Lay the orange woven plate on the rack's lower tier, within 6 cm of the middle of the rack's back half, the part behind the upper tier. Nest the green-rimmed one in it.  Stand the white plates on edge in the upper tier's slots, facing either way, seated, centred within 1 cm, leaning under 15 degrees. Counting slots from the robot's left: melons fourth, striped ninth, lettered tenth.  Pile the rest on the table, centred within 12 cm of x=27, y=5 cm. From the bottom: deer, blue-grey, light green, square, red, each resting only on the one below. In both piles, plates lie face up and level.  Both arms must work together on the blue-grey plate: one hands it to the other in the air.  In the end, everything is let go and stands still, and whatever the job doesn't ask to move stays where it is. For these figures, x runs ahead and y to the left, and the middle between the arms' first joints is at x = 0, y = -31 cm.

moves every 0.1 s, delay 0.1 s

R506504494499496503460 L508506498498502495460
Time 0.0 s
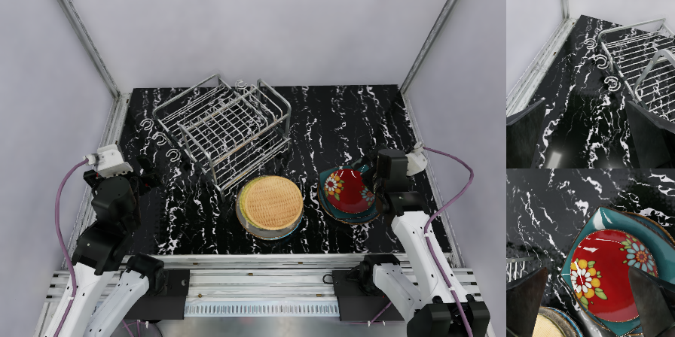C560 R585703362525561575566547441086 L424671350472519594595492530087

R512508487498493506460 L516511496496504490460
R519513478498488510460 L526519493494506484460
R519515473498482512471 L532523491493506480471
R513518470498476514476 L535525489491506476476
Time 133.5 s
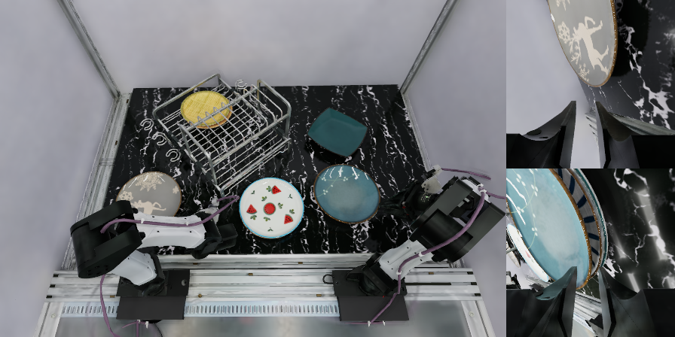C560 R602728347450572548560569459020 L433724330442553562538585463020

R493508505497496503500
R491507505497495503500
R491507505497495503500
R491508505497495503500
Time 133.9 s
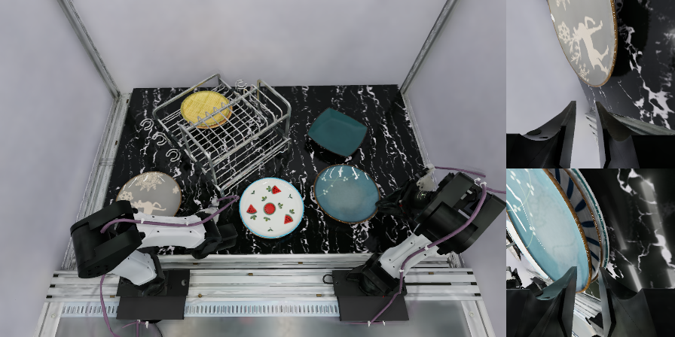C560 R599730348445571543559570460020 L433724330442553562538585463020

R494505503498497502500
R495505502498497502500
R495505502498498502500
R494505503498497502500
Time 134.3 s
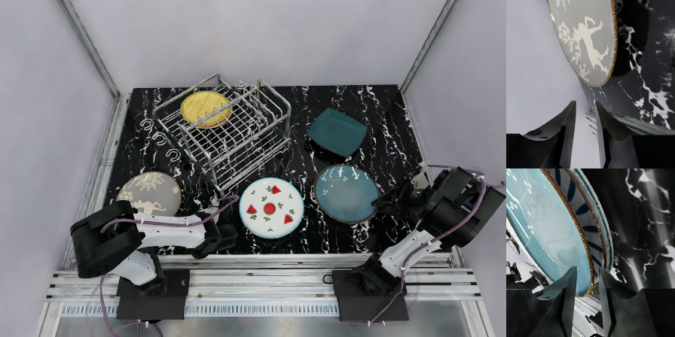C560 R597732349441571539560570461020 L433724330442553562538585463020

R493506502498497502500
R493506503498497502500
R495505503498497502500
R497503503
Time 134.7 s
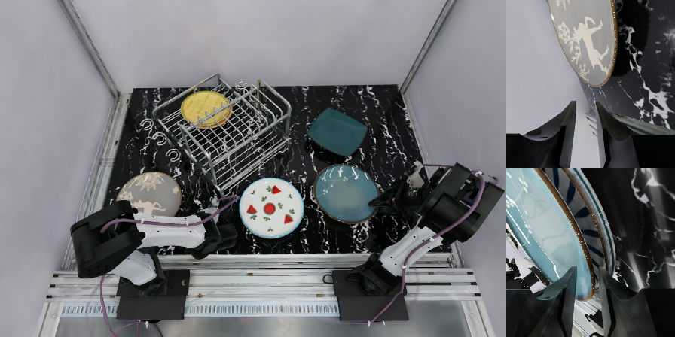C560 R595734350439571535560570462020 L433724330442553562538585463020

R499501502
hold
hold
hold
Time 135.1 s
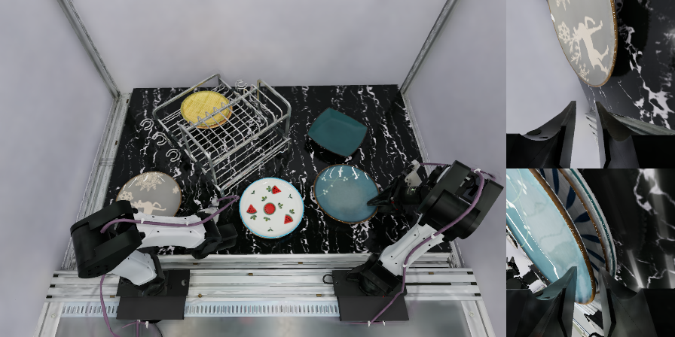C560 R595734350438571534560570462020 L433724330442553562538585463020

R499500499500501501480
R499500499500501501480
R498499500500501501487
R499500500500501501489
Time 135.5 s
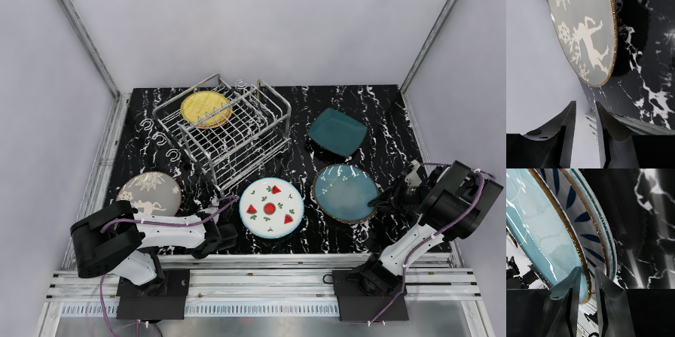C560 R595734350438571534560571462012 L433724330442553562538585463020

R499500500500501501489
R499500500500501501489
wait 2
R499495500502501505490
R499489500505502508490
R498481501509502514490
R497475501511503518490
R497474501512502518491
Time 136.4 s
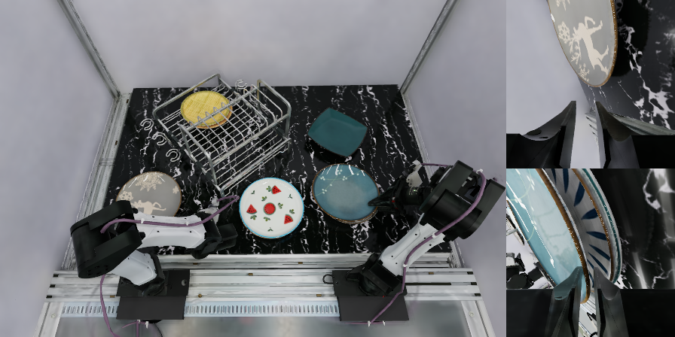C560 R594731351432563538553578466007 L433724330442553562538585463020

R498475501512502517494
R496477501510502514494
R494478502507503512494
R492478504505504511494
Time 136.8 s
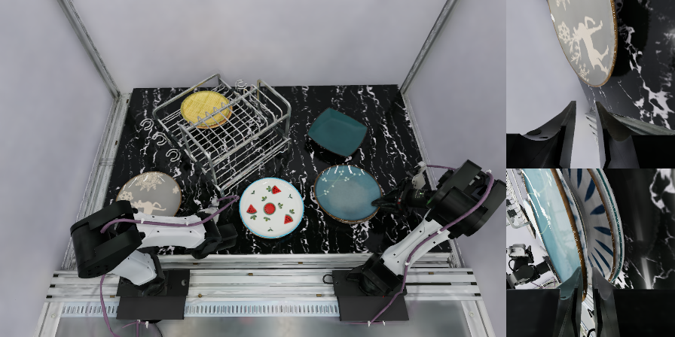C560 R596730350429557541550582472006 L433724330442553562538585463020

R491478504504504512494
R491478504503505512494
R491478504503505512494
R491478505502505512494
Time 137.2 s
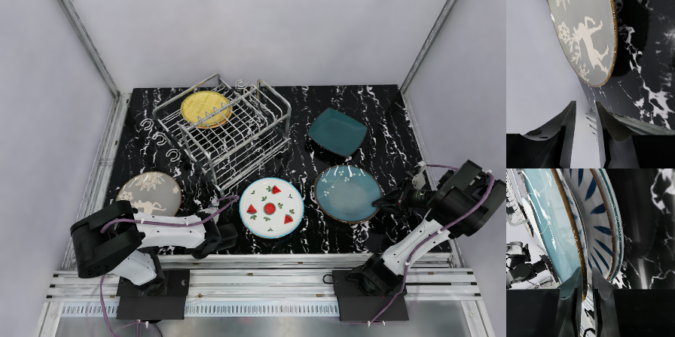C560 R596731350429557541551582474006 L433724330442553562538585463020

R491478505502505512494
R491478505502506512494
R491478505502506512494
R491478505502506512494
R491478505502506512494
R491478505502506512494
R491478505502505512494
R492479505503505511494
R493481506503505510494
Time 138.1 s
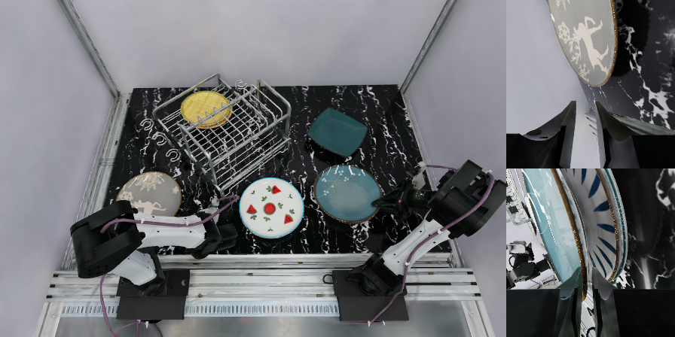C560 R595729349427555541547584472006 L433724330442553562538585463020

R495484506504504508494
R496486506504504507494
R496486506503504506494
R497487506503504506494
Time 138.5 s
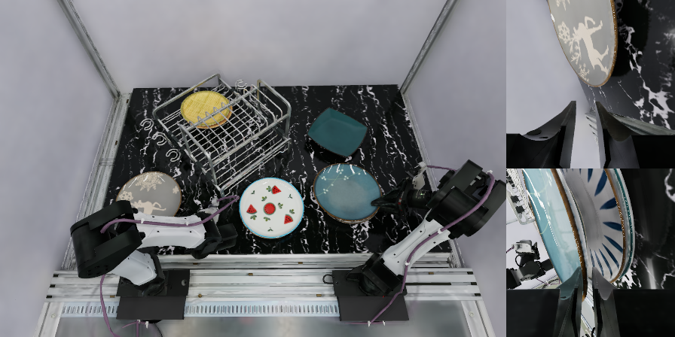C560 R595728349426554541546584472006 L433724330442553562538585463020

R496487506503504506494
R497487506504503506494
R497487506504503506494
R497487506504503506494
R496487506504504506494
R496488506504504506494
R496489506503503506494
R497490505503503505494
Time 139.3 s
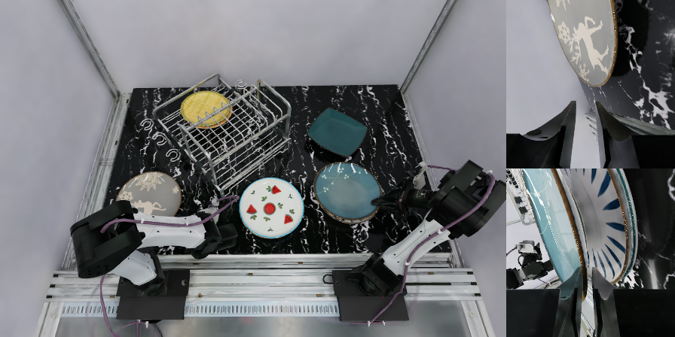C560 R595727350426552543544585472006 L433724330442553562538585463020

R497490504502502504494
R497491504502502504494
R497491504503502504494
R497491504503502504494
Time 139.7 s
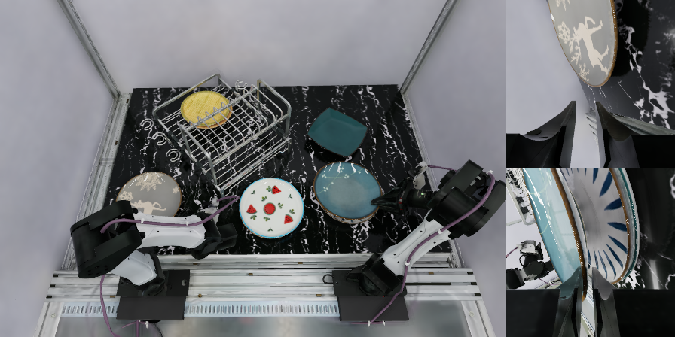C560 R595727350426552542544585472006 L433724330442553562538585463020

R497491504503502504494
R496479504502503505494 L507496503500505500524
R495467504501504505494 L513492505501511499524
R489455504502506505494 L521487507501517499518
R482446504502507504494 L527483509502521498500
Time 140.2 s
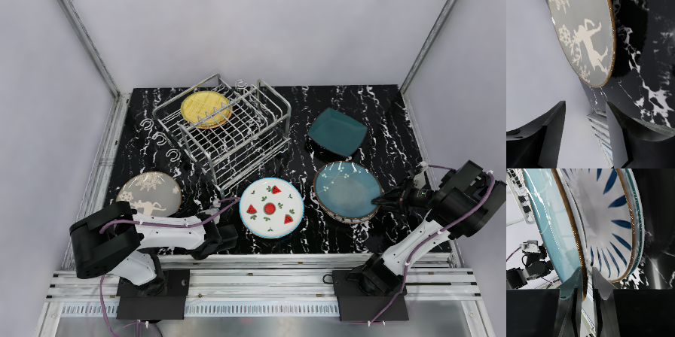C560 R594724350426552543544585472006 L436723331447554566536584460044

R481452503502507504494 L523484509502518499500
R470458502502507505494 L523483511503518500500
R461466500501507506494 L525482512504519499500
R457471500501506506494 L528481512505519498500
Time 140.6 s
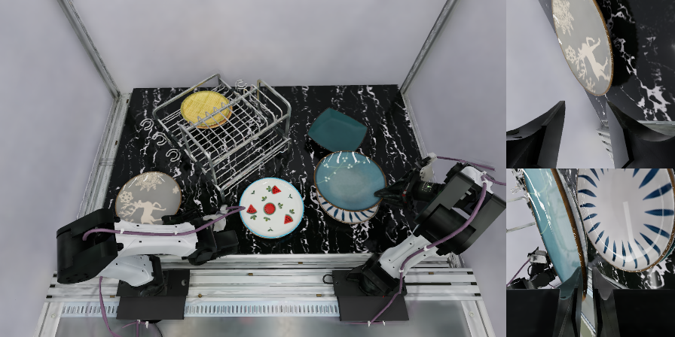C560 R591712350430554548546584472006 L440720332458555572529584454044

R455473501503506504494 L530480511505520498500
R457476505506507504494 L530480510505519499500
R455480506507508504494 L531479510505520498500
R454481506507508504494 L532478509505520497500
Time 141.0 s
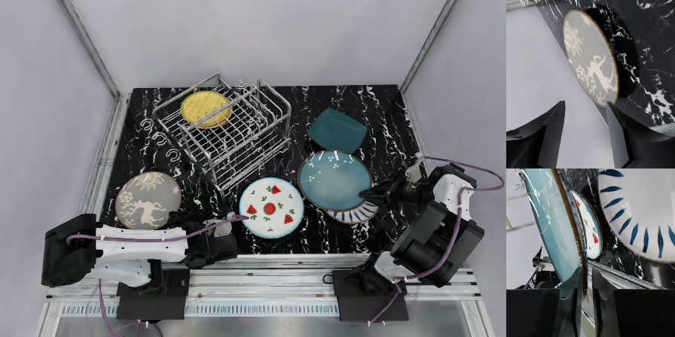C560 R575706345433556549546583469006 L446716333474555580518584449044

R456480509508508504494 L533477508505520496500
R458480511508508503494 L533477508505520497500
R475485515507507503494 L527482507505514498500
R478485518507509501494 L528481506505515498500
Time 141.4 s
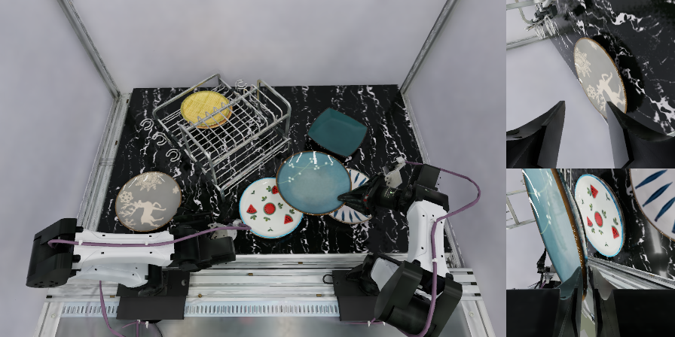C560 R559702341432553551543585470006 L453712334491554583509584446044

R477484520507510500494 L530479505505516497500
R473484521509511497494 L532477504505518496500
R467477519512510497494 L537473503505521494500
R468471525515513498494 L541472502505525495500
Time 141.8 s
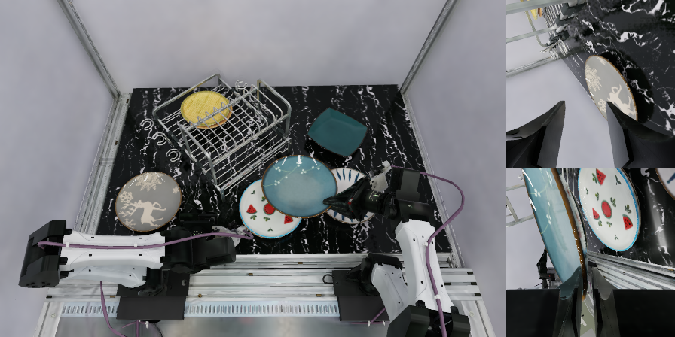C560 R549701337433556549543583464006 L459708335504552585500585448044

R482473532516514499494 L545471500504528495500
R494475537517515500494 L547472498503530495500
R504475541518514502494 L548473497503531496500
R507474542521513501494 L549474495503532497500
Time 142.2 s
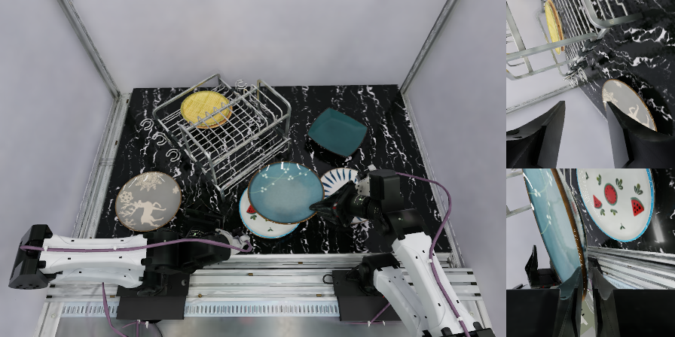C560 R543701335437561549545579459006 L468700335526549583490587452044

R504473538522508501494 L549474494504532497500
R503472536523507501494 L549474493504533496500
R502472536523506501494 L549474494504533495500
R502471536523506501494 L547473495504533493500
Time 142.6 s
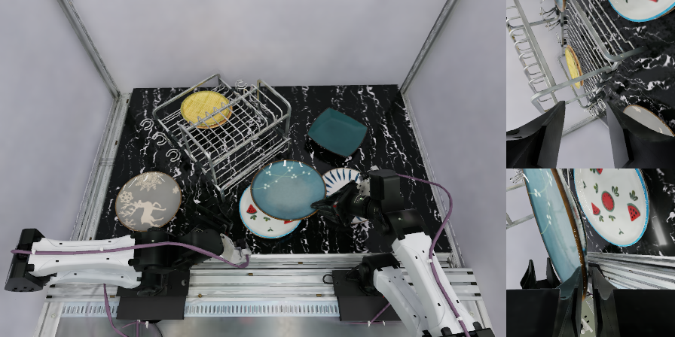C560 R544702336438561550544579457006 L478695333548548573474588459044

R502472535523506501494 L545476496504533493500
R502471535523506501494 L544478495504534492500
R501471535523505501494 L542483496504531492500
R501472535523505501494 L541488497504529492500
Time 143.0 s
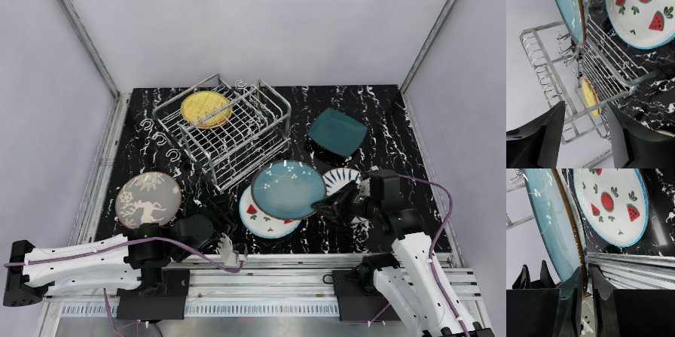C560 R544702336439561550544579457006 L486692334564548560465588468044

R501471535523505501494 L534488495504522492500
R501470535524505501494 L532490497503517492500
R501471535523505501494 L528490498503513492500
R501471535523505501494 L525491502503509491500
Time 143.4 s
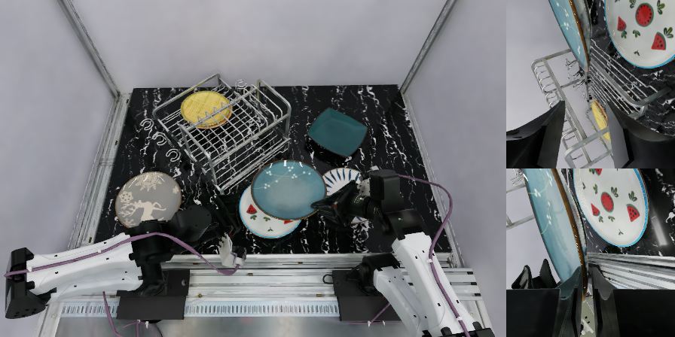C560 R544702336439561550544579457006 L492693334573548549460588474044

R501471535523505501494 L521491503503507491500
R501470535524505501494 L520489503502505491500
R501470535524505501494 L520487504502504491500
R501470534523505502494 L519487505502503491500
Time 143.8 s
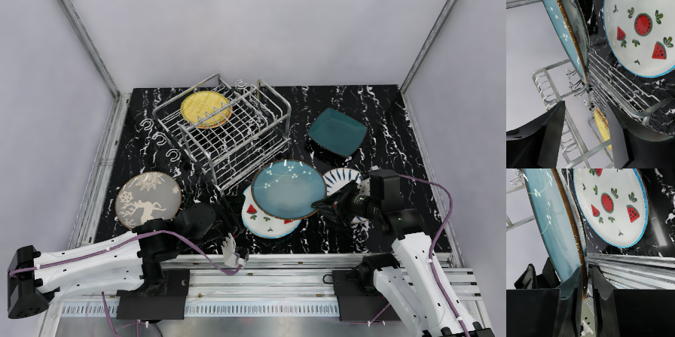C560 R544702337439561551544579457006 L494696335574548547459588475044

R500471532522504502494 L518487505502503491500
R500471531522504502494 L515484504503503490500
R500472531522503502494 L513483503503503490500
R500472531522503502494 L512483502502502490500
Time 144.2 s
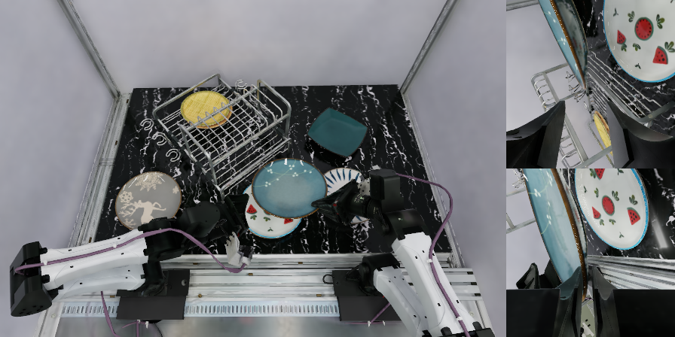C560 R544701337440561551543579457006 L496697336574548547458588476044

R500472531522503501494 L511485502502502491500
R499471531522503502494 L510485501502502491500
R499471531522503502494 L510486501502502492500
R499471531522503502494 L510486501501502492500
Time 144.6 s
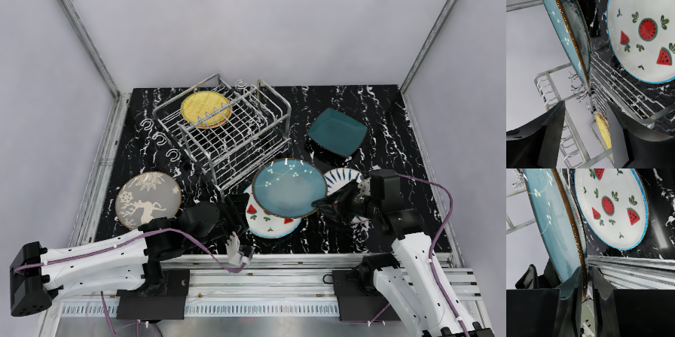C560 R544702337440561551543579457006 L496696336575547547459588476044

R499471531522503502494 L509486501501502492500
R499471531522503502494 L509486501501502492500
R499471530522503501494 L509486501501502492500
R499472528521502501494 L509486501501502492500
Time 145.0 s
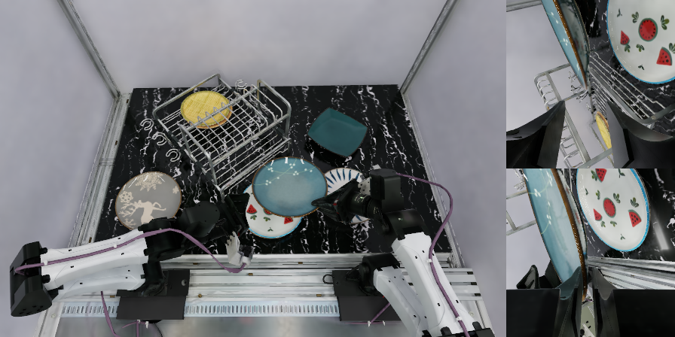C560 R544701338440560552543580457006 L496696336575547547459588476044

R499473528521502501494 L509486501501502492500
R499473528521502502494 L509487501502502492500
R498472527521502502494 L508488501502501493500
R498472527521502502494 L505492501501501495500
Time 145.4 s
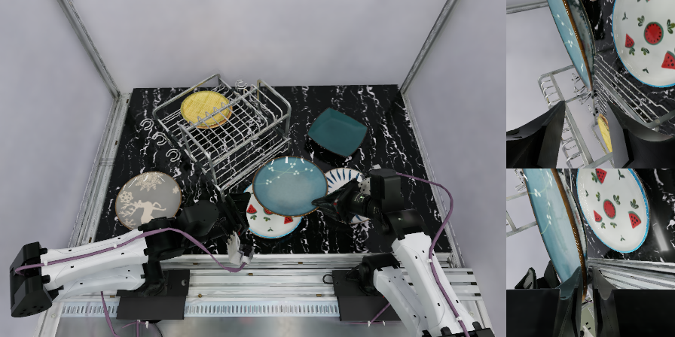C560 R545701338440560553543580457006 L498694336577544546462590477044

R498472527521502502494 L503495501
R499473527520502502494 L502497500
R499473527520502502494 L502498501
R498473527520501502494 L502498500
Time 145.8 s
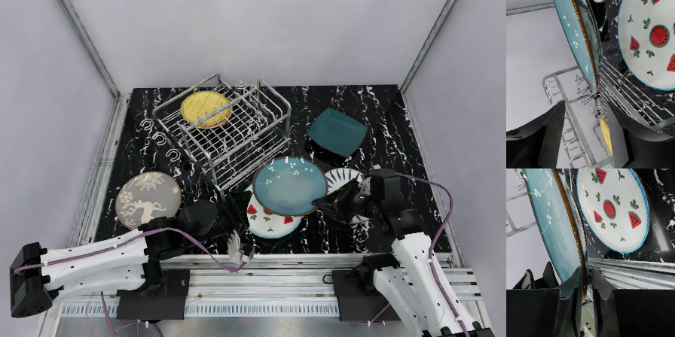C560 R545701338441560553543580457006 L498693336578542546464591478044

R498473527520501502494 L502497500
R498472527521501502494 L502498500
R498472527521501502494 L502498501
R498471527521501502494 L502498500
R498472527521501502494 L502498500
R498472527521501502494 L502498501
R498471526521501502494 L503500500500500500500
R498472526521501502494 L505503499
R498472526521501502494 L505504499500501501500
R498472527521501502494 L507504498500501501500
R498472527521501502494 L507503498500501501500
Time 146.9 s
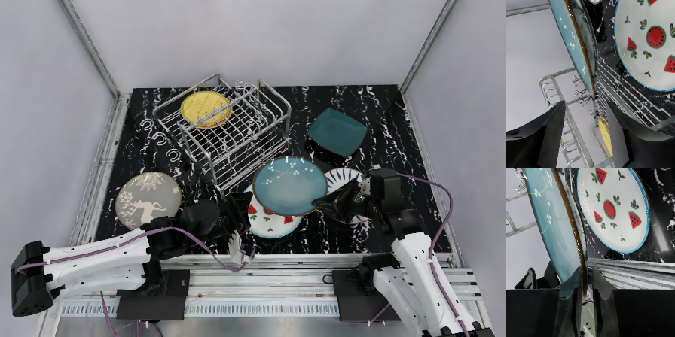C560 R545701338441560553543580457006 L499695336577544545462590477044

R498472527521501502494 L507502497
R498472526521502502494 L506499498
R498472526521502502494 L505496499
R498472526521501502494 L504494499
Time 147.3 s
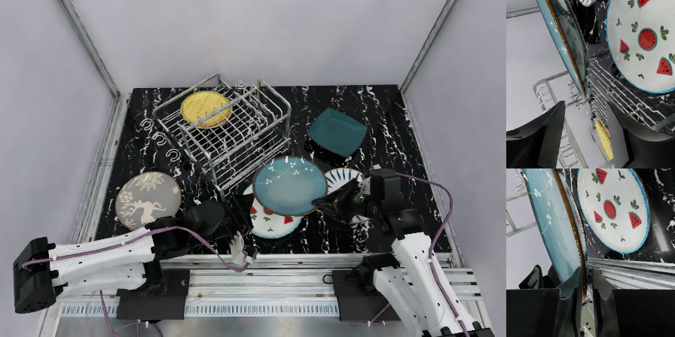C560 R545701338441560553543580457006 L500698336576547544459588476044

R499473527520502501494 L503494499
R498473527520501501494 L503495499
R498472527520501501494 L503495499
R498472527521501502494 L503495499
R498471527521501502494 L503495499
R498471526521501502494 L503495499
R498471526521501502494 L503495499
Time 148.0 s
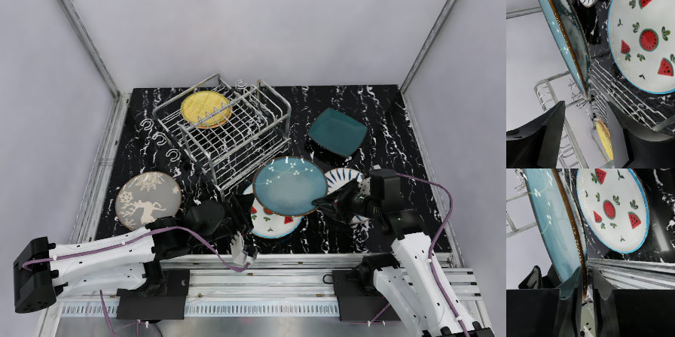C560 R545702338441561553543580457006 L500697336577546544460589477044

R498471527521501502494 L502496500
R498471527521501502494 L500497500
R498471527521501502494 L500498501
R498471526521501502494
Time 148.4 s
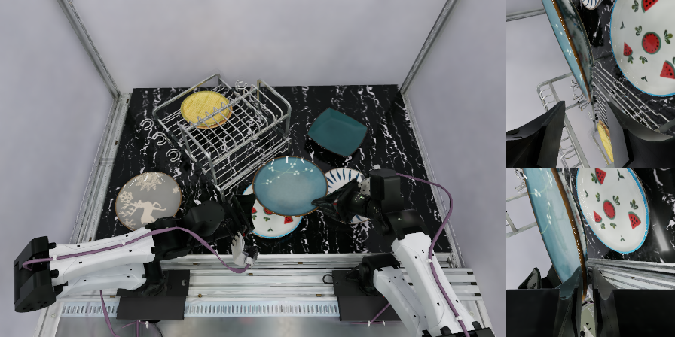C560 R545702338441561553543580457006 L501696335578545544461589477044

R498471526521501502494
R498471527521501502494
R498471527521501502494
R498471527521501502494
R498471526521501502494
R498471526521501502494
R498471526521501502494
R498473525520501501494
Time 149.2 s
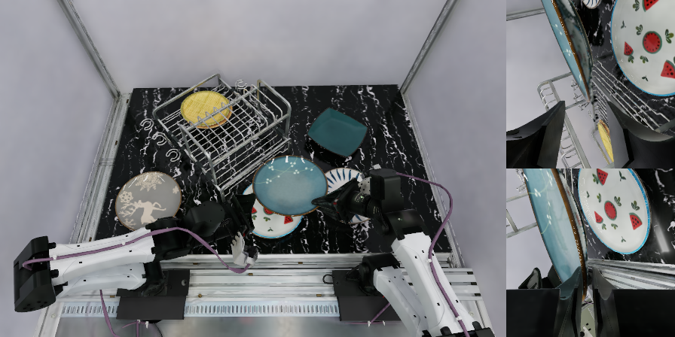C560 R545701338441560554542580458006 L501696335578545544461589477044

R498473525519501501494
R498474525519501501494
R499473525519501501494
R499472524520501502494 L502500502499500501500
R498472524520501501494 L505501503
R498472524520501501494 L505500504499500502500
R498474524519501501494 L506497505
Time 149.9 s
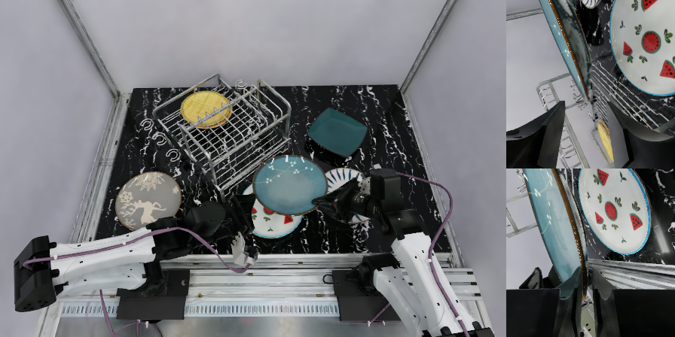C560 R545701339441560554542580458006 L501698336577547544459588477044

R499474525519501501494 L508493506499499501500
R498473525519501502494 L506491505
R498473524519501502494 L505490504
R498472524520501502494 L501493503
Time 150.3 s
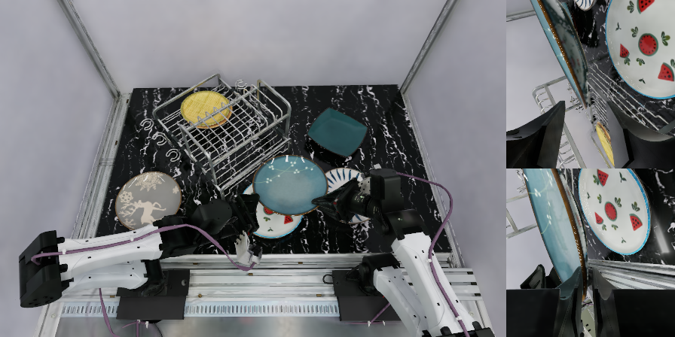C560 R545701339441560554542580458006 L503698336576549543457587476044

R498472524520501502494 L500495502
R498473524519501502494 L500495502
R498474524519501501494 L500495502
R498474524519501502494 L500495502
R498474524519501502494 L500495502
R498474524519501502494 L500495502
R498474524519501501494 L499498502
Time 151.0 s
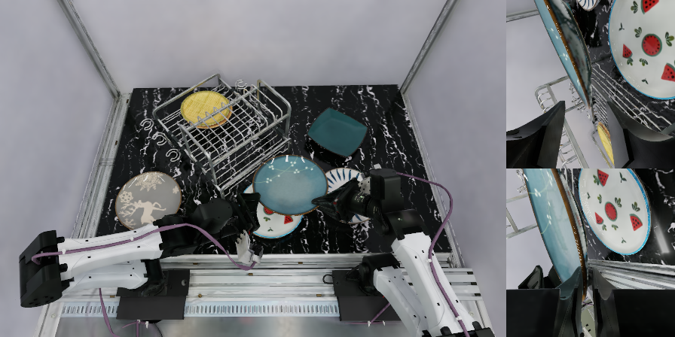C560 R545701339441560554542580458006 L504697337576548544458588476044

R498474524519501502494 L498501501
R498474524519501502494 L498503501
R498474524519501502494 L498503501
R498474524519501501494 L498503501
R498474524519501501494 L498503501
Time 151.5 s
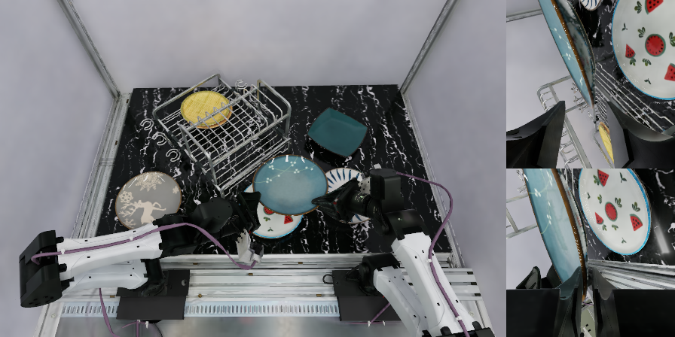C560 R545701339441559554542580458006 L504696337576548544459588477044

R498474523518501501494 L498503501
R498475522518501502494 L498502501
R498475522518501502494 L498502501
R498475522518501502494
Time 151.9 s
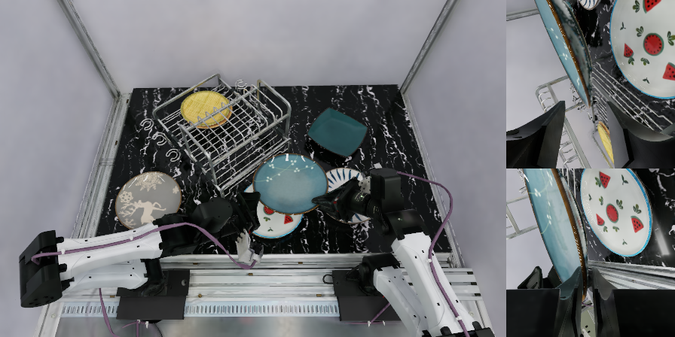C560 R545701339441559555542581459006 L503697337576549544458587476044

R498476522517501502494
R498477521517501502494
R498477521516501501494
R498477521517501502494
R498477521516501502494
R498476521517501502494
R498477521516500501494
R498476521517501502494 L503501501
R498476521517501502494 L506502503499500501500
R498475520517500502494 L509505505499500503500
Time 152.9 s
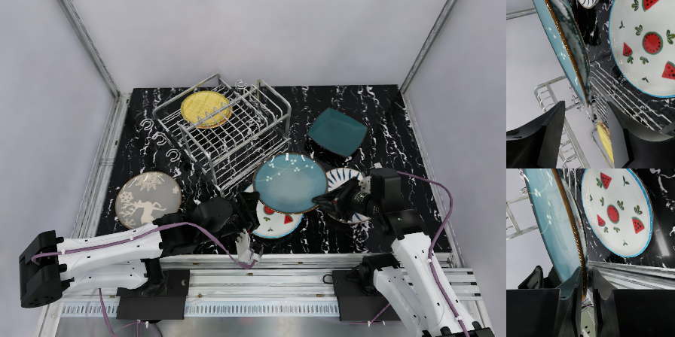C560 R545701340441559555542581459006 L503697337575549544457587475044

R498476521517500502494 L512504506499500503500
R498476521516501502494 L510502505
R498475520517500502494 L508501504499500501500
R498475520517500502494 L507501504
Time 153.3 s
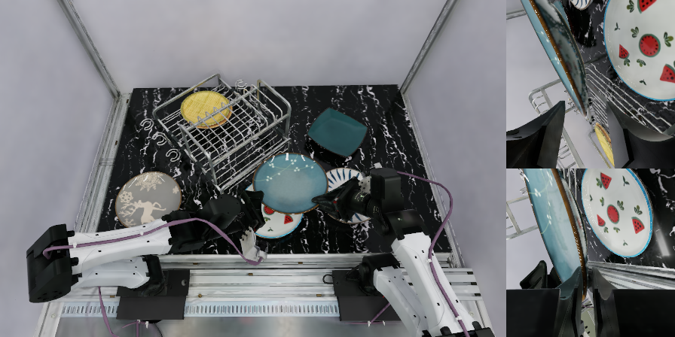C560 R545701340441559555542581459006 L506700339573553544454585473044

R498476520517500502494 L509500504499500501500
R498476520517500502494 L510502504
R498476520517500502494 L510501504499501501500
R498476520517500502494 L508502503
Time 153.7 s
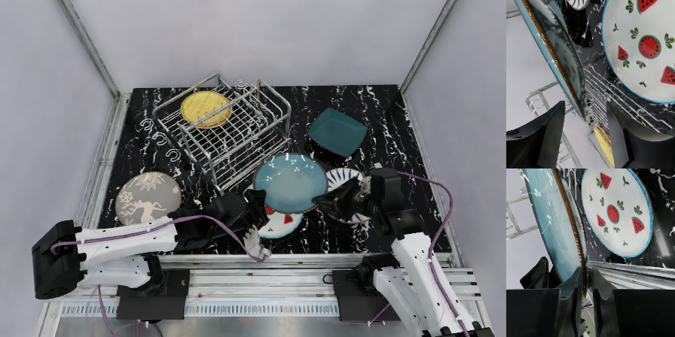C560 R545701340441559555542581459006 L508701340571555543452583472044

R498476520517500502494 L506500502
R498476520516500501494 L505499500
R497478518515500501494 L504497499
R498480516513500501494 L504496499
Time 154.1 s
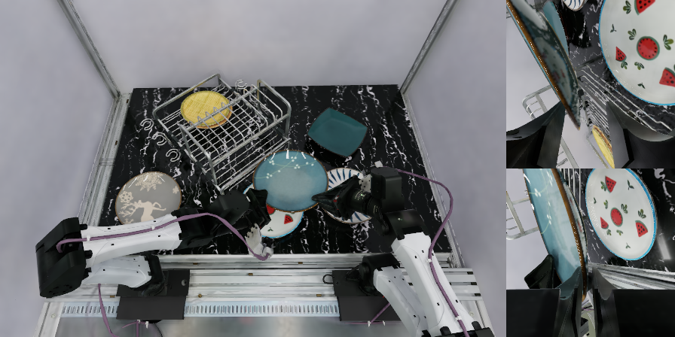C560 R545699341441557557542582462006 L508702341570557543451582471044

R498481514513500501494 L504496500
R498482514512500501494 L504496500
R498482514512500501494 L504496499
R498483514512500501494 L504496500
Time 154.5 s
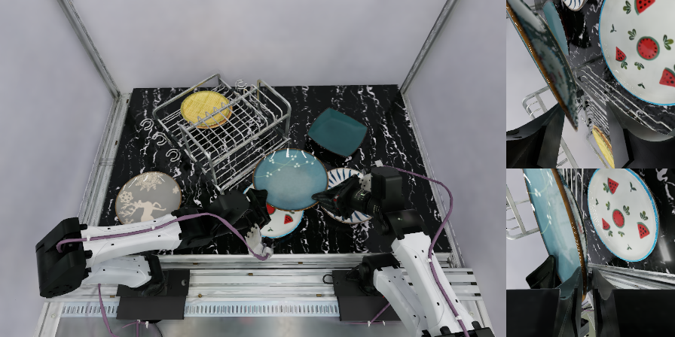C560 R545699341441556558542583463006 L508702341570557543451582471044

R498482513512500501494 L504496499
R498482513512500501494 L504496499
R498482513512500501494 L504496500
R498482513512500501494 L504496500
R498482513512500501494 L504496499
R498483513512500501494 L504496499
R498483513512500501494 L504496500
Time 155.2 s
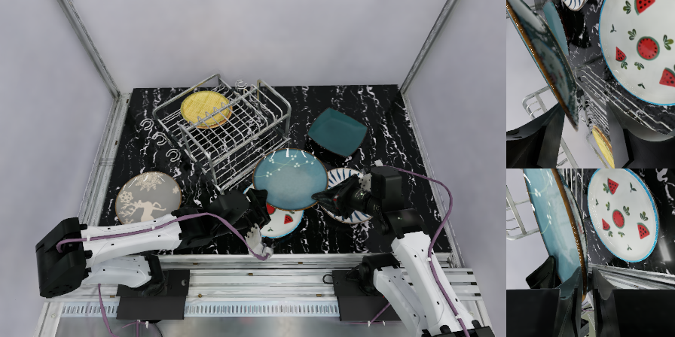C560 R545699342441556558542583463006 L508702341570557543451582471044

R498483512511500501494 L504496499
R498485511510500501494 L504496499
R499486510509500501494 L504496500
R499486510509500501494 L504496500
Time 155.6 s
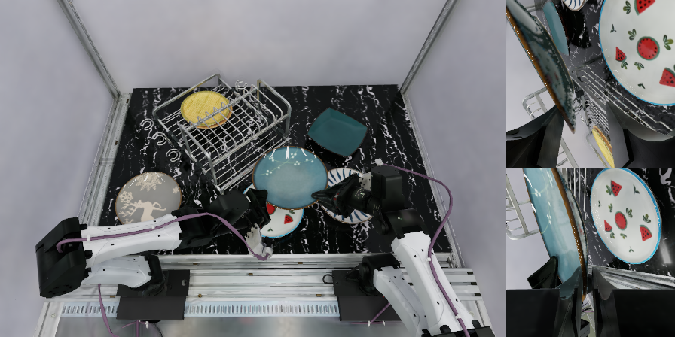C560 R544698342441555559542584464006 L508702341570557543451582471044

R499486510509500501494 L504496499
R498486510509500501494 L504496499
R498486510509500501494 L504496499
R499486510509500501494 L504496500
R499487509509500501494 L504496499
R499487509508500501494 L504497499
R499487509508500500494 L504497499
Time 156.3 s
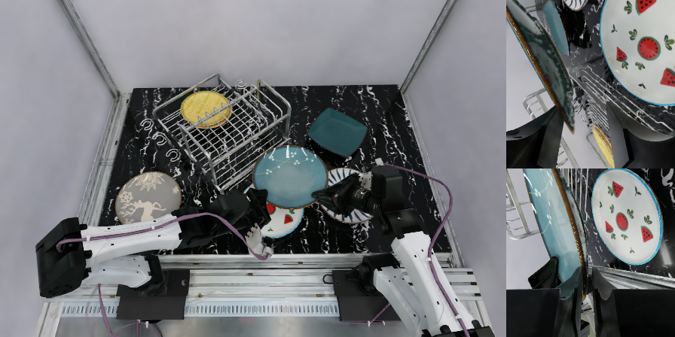C560 R544698343441554560541584465006 L508702341571556543451583471044

R499488509508500500494 L503497499
R499488509508500501494 L503497499
R499488509508500501494 L504494500501501499460
R499488509508500500494 L504490500501501497460
R499487509508500501494 L503490499501501498468
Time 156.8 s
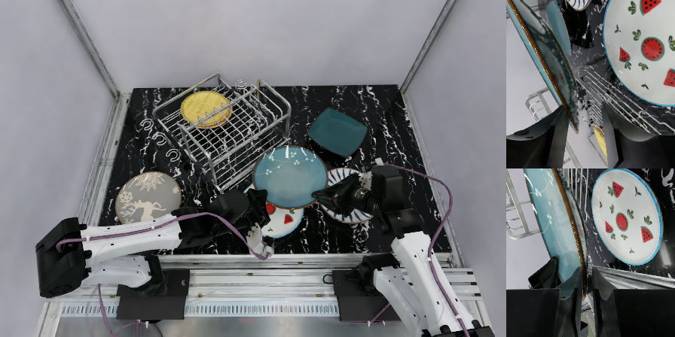C560 R544698343440554559542584466006 L510698342572553544455585472006

R499486509507501501494 L500497497501502500495
R499488508506502502494 L500498496502502501500
R499488508506502502494 L500498496502503502500
R499488508506502502494 L500499496502503502496
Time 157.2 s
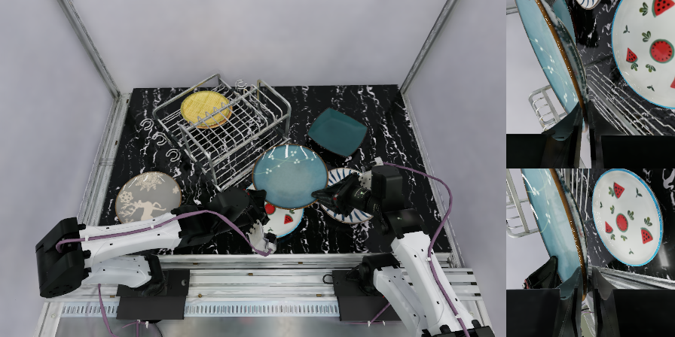C560 R544698343440553560543584468006 L510698342572553544457585470005

R499488508506502502494 L500499496502503502496
R499488508505502502494 L500499496503503502496
R499488508505502502494 L500499496503503502496
R499489508505502502494 L500499496503503502496
R499489508505502502494 L499499496502503502496
R499489508505502502494 L499499496502503502496
R500489508505502502494 L499500497502503502496
R500489508505502502494 L500500497502503502496
